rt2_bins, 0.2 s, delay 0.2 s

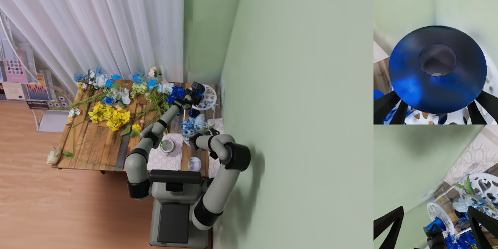R 313 -172 321, 56 -53 -64, -33 56 -76, 89. L 664 -73 232, 71 -41 -57, -50 -86 -1, 71. Camera -160 -37 1362, 46 1 -89, 6 -100 2

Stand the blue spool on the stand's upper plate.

0 128 128 128 128 128 128 0 128 128 125 128 128 128 100
